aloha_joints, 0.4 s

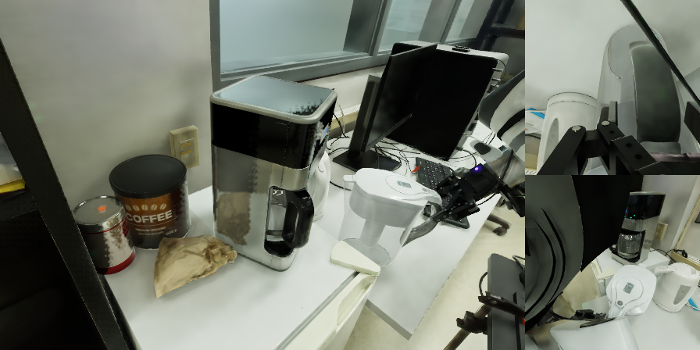R joints -8 9 -30 -151 86 147 -140, 377 -219 197, 50 23 -84, -41 91 0, 64. Camera 430 525 650, 46 -70 -55, -80 -59 7
[-0.136, 0.152, -0.518, -2.636, 1.509, 2.566, -2.436, 0.73]

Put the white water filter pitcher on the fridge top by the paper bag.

[-0.133, 0.152, -0.500, -2.625, 1.539, 2.561, -2.431, 0.73]
